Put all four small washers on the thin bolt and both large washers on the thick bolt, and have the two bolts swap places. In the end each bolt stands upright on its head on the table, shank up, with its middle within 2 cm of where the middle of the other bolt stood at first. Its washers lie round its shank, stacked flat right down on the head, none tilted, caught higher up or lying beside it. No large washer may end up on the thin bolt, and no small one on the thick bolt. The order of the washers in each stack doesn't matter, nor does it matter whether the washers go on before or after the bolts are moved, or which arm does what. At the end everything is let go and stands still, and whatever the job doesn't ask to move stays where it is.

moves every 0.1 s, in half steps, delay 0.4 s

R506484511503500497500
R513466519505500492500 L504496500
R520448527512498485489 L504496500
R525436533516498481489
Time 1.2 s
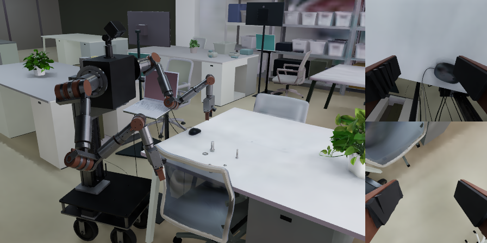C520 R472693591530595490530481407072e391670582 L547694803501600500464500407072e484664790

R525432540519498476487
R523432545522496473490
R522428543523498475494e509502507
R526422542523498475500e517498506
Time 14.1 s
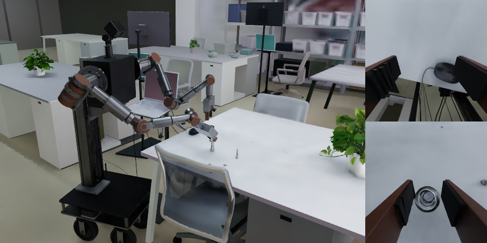C520 R547698718552573544564500423036e442649647 L547694803500600500464500407072e484664790

R504498500
R503500501e507490491
Re507492491
hold
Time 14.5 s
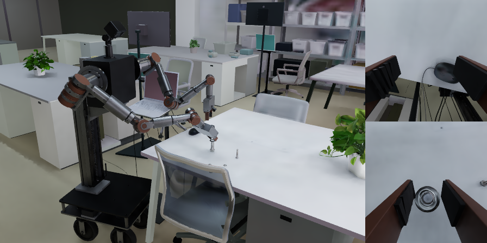C520 R548697718552573544564500423036e443649647 L547694803500600500464500407072e484664790

hold
hold
hold
hold
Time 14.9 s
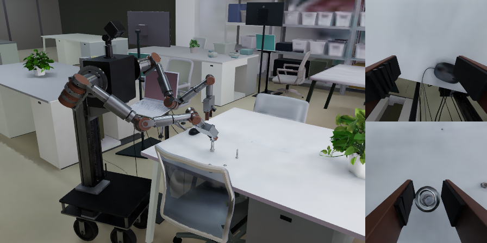C520 R548697719552573544565500424036e443647647 L547694803500600500464500407072e484664790

R499502498
R499502496
R499504496
R499504496
R499504496
hold
R499502498
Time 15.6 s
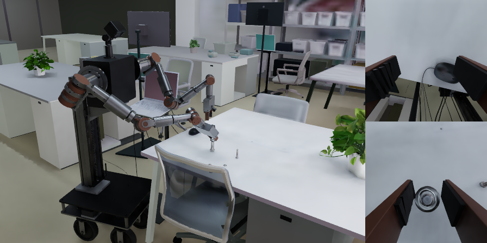C520 R549697718552573544564500423036e443647646 L547694803500600500464500407072e484664790

R499504498
R499504498
Re505494490
Re505494490
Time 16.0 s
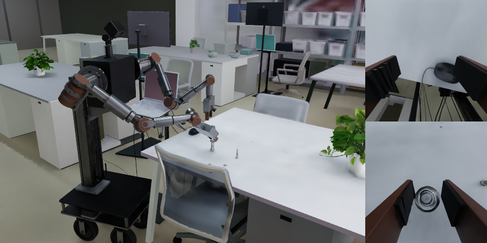C520 R548698718552573544564500423036e443648646 L547694803500600500464500407072e484664790

hold
hold
hold
R498502501
R498504501
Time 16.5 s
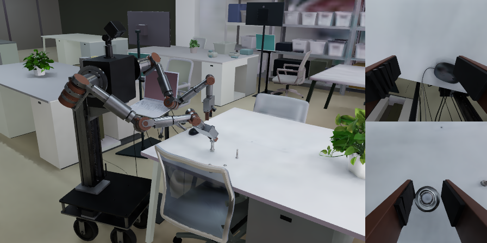C520 R548698718552573544564500423036e444647645 L547694803500600500464500407072e484664790

R498504501
R501502502
R501502502
R500504500
R500504500
R500504500
hold
R500504500
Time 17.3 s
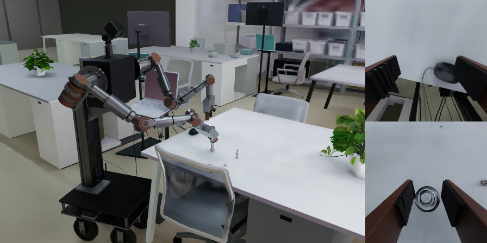C520 R549699717553573544564500423036e444647645 L547694803500600500464500407072e484664790

R500504500
R498504501e505494492
Re505494492
hold
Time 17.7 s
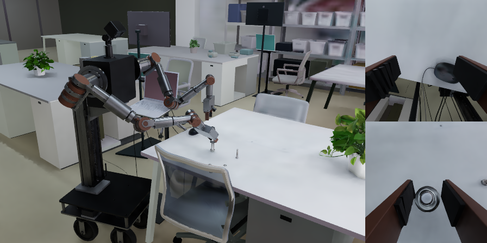C520 R549700717553573544564500423036e444647645 L547694803500600500464500407072e484664790

hold
hold
hold
hold
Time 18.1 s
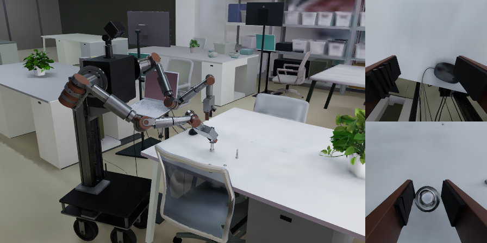C520 R548701718552573544565500424036e444647644 L547694803500600500464500407072e484664790

R499508503
R496516506
R497518503
R499516503
R501516502
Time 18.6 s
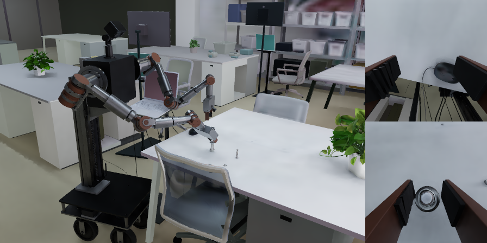C520 R548701718553573544564500423036e444647644 L547694803500600500464500407072e484664790

R500516500
R498514501
R498514501
R500510500
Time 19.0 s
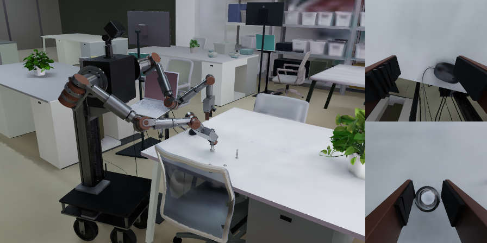C520 R548705718553573544564499423036e443648645 L547694803500600500464500407072e484664790

R500506500
R499502503500500500514
R500502500500500500513
R500500500
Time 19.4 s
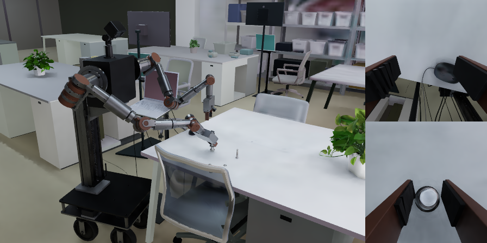C520 R548707718553573544564499423036e443648646 L547694803500600500464500407072e484664790

hold
hold
hold
R501482497
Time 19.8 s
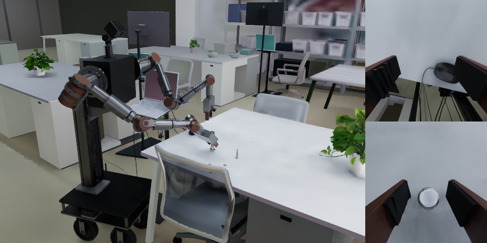C520 R548708718553573544564499423049e443648646 L547694803500600500464500407072e484664790

R502464495
R505446496
R503436497e516478475
R502460499e511484483
R503488497
hold
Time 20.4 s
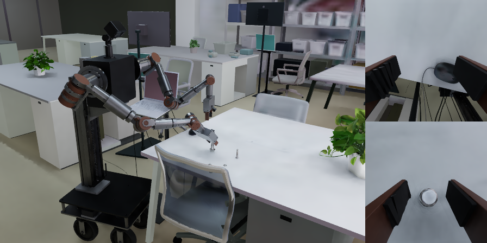C520 R548703718552573544564501423049e444647645 L547694803500600500464500407072e484664790

hold
hold
R497502497e499504498
R490512489499504503500e494512489
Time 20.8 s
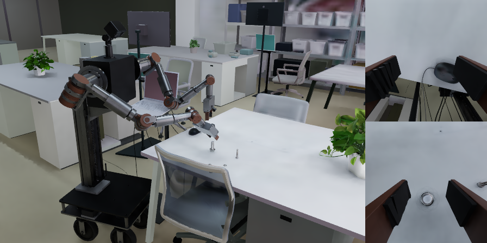C520 R548695718553572544564500423049e445645642 L547694803500600500464500407072e484664790

R476524475498510507500e486522480
R465532462496512508500e478534470
R455540448495516508500e471542462
R445544439493522511500e465546457
R437546434493526509500e459548453
R431544429494528507500e453550447
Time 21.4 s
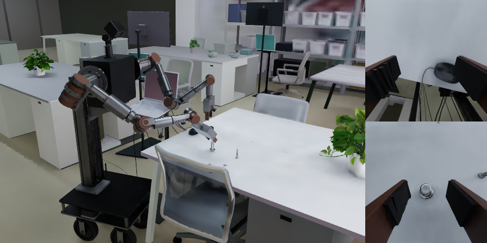C520 R545699714552575541560501420049e443648639 L547694803500600500464500407072e484664790

R427540425495530504500e448550447
R425532425496532501500e445546448
R425524430496532500500e446540452
R429516435497530499500e448534457
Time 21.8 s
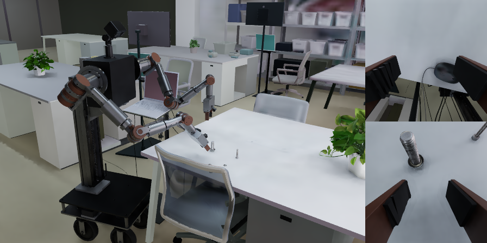C520 R533708701553580528545501410049e436658630 L547694803500600500464500407072e484664790

R437510444501526497500e452528462
R447506454500522496500e458522467
R460504466500516496500e469516475
R476502481501510497500e482508485
